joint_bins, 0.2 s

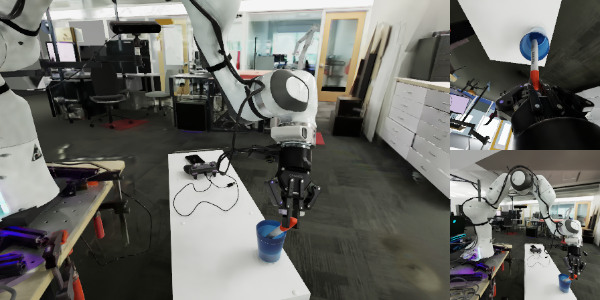R joints -5 45 5 -99 -43 124 114, 596 -119 146, -18 -51 -84, 97 4 -23, 19. Camera 400 -545 485, 11 93 -36, 99 -12 0

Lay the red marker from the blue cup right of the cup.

117 124 135 129 135 129 99 0
